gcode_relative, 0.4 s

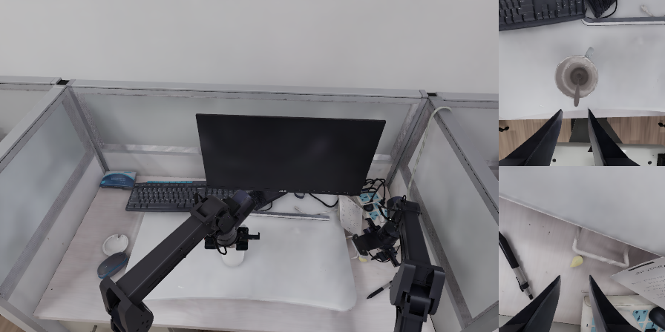R 469 -347 54, 0 21 -98, 92 38 9, 42. L 347 107 229, 31 1 -95, 6 -100 1, 40. Camera -114 0 1009, 70 7 -71, 11 -99 0

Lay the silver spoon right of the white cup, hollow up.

T1 G91 G1 X6.0 Y-0.8 Z-2.5 A-1.8 B0.9 C2.5 S40.7
T2 G91 G1 X3.1 Y-4.5 Z0.7 A0.0 B1.8 C-0.1 S38.9
